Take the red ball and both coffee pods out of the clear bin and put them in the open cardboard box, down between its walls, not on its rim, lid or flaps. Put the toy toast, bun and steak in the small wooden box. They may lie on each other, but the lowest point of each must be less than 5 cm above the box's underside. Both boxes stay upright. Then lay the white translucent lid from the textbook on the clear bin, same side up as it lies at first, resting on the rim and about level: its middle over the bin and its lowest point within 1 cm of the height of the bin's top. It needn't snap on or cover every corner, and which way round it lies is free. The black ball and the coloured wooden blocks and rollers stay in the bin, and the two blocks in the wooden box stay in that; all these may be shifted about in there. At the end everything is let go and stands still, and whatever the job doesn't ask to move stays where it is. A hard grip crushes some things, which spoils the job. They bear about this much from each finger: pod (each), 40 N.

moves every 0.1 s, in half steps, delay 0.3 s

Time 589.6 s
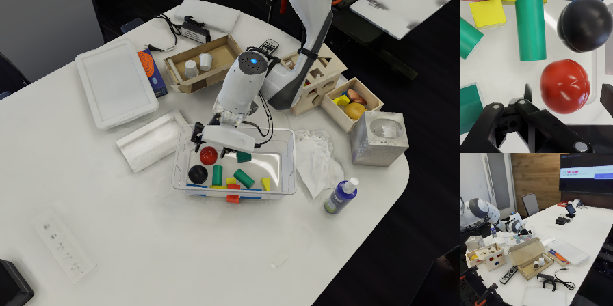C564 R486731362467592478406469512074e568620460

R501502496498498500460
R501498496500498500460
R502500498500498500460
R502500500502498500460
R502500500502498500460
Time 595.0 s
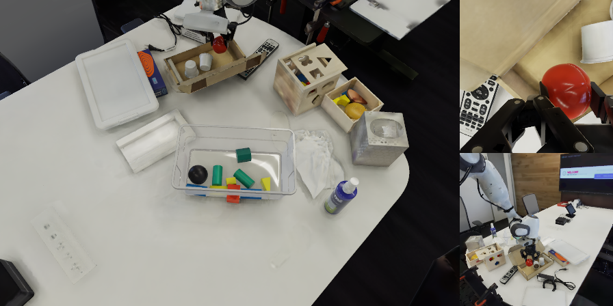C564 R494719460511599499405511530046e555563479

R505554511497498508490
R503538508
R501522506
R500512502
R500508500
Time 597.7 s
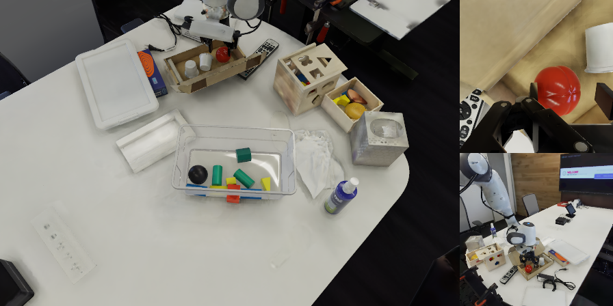C564 R493728461503600496404504528064e552568479

R383426473502460498493
R370460476504454499500
R372482476504452499495
R372492478506452501500
R374494476506454501495
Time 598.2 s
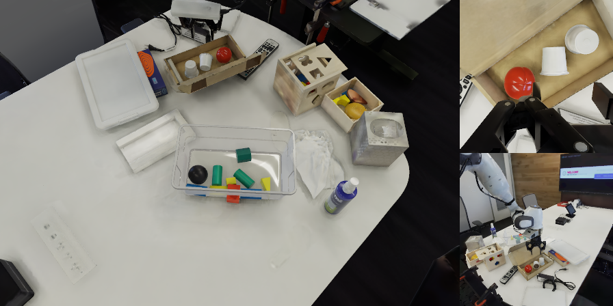C564 R478705455502600496401502511058e556558483

R380492477506454501500
R386490476506458501500
R392488479504462499500
R398496480504466499500
R404504480504470499500
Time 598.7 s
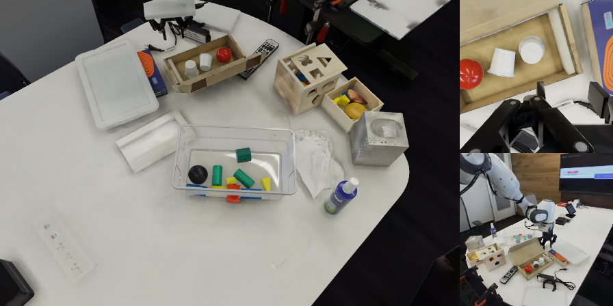C564 R456700450500600498401500485051e548567483

R411520484504474499495
R417534484502476498495
R427546488502478498495
R433552491502480498500
R440556494502484500500
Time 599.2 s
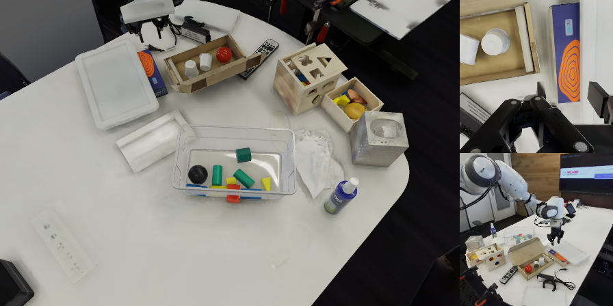C564 R440697445500600499405499468048e540579484

R446558494502488500500
R454556498502492498500
R460552500502494498500
R467536503
R475522509
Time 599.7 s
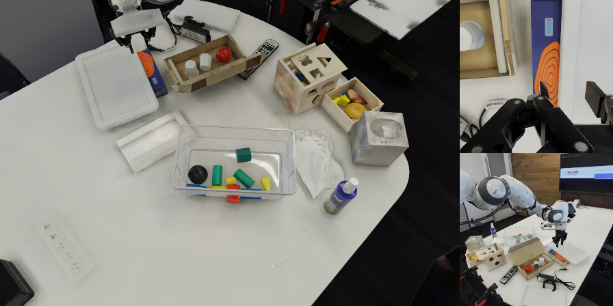C564 R431705442499600500408499461046e534594486

R482510510
R488502512
R492500513
R494500515
R494502515
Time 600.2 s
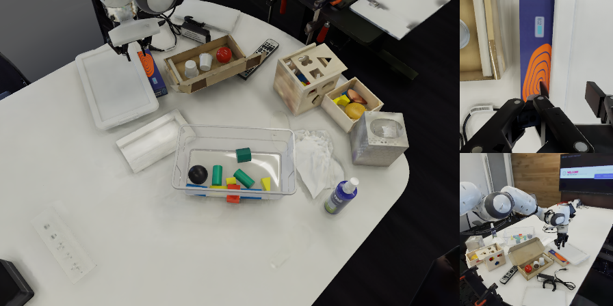C564 R427711440499600500410499457046e531607489

R497502510
R499504504
hold
R505502497
R504500499
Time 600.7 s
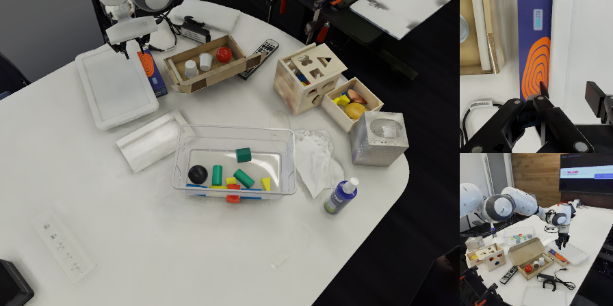C564 R426711442500600500409500458046e530609491

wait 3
R504512499500500502500
R506528499499502504500
R506528501
R504522501
R500512500
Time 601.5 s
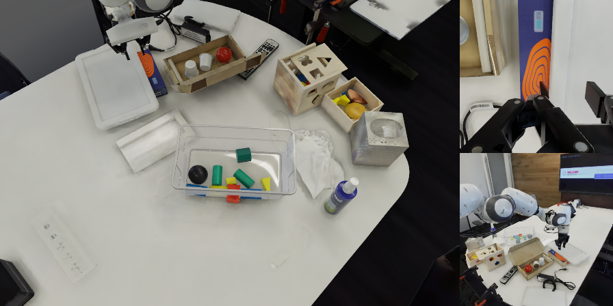C564 R426712442500600500409500458046e530609491

R498504500
R496500501
hold
hold
hold
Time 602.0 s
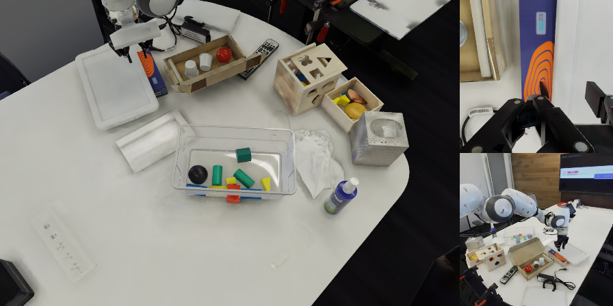C564 R427715442499600501409499459046e531609490

R502494498
R502494498
R500510498498500502500
R498528500495500503500
R498544500495500505500
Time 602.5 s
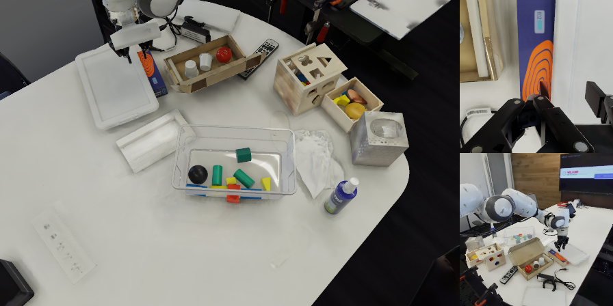C564 R427715442498600500409498459046e531609490

R498552498495500505500
R497550495495498505500
R497544494495498505500
R495540491495498505500
R495536491495498503500
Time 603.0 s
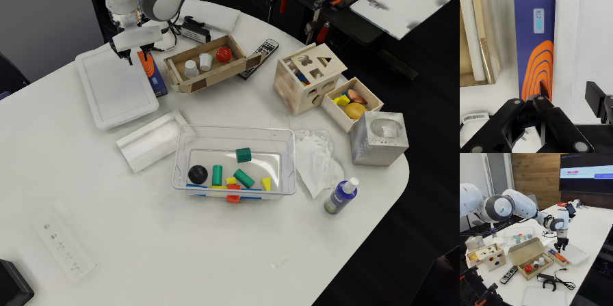C564 R427719443496600499408496460046e531609489

R495528489495498503500
R495522489
R495516489
R495514489
R495512489
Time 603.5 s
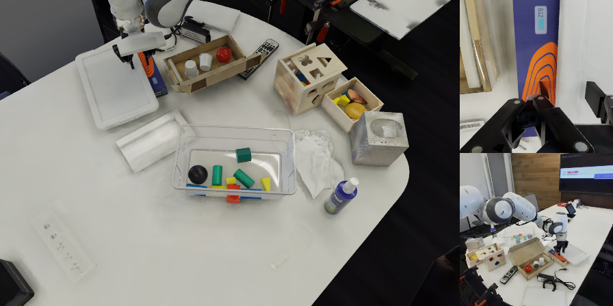C564 R427724443493600499408493460046e531612489

R497512492
R495512491496498499460
R495510493496496499460
R493506495498498500460
R494502499498498500465
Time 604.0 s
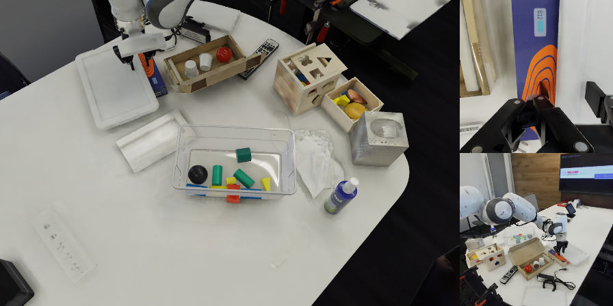C564 R427725442493600498408493461045e531612489

R502504502500498498475
R505506505500498498477
R505506505500498498478
R505504505500498498478
R505504505
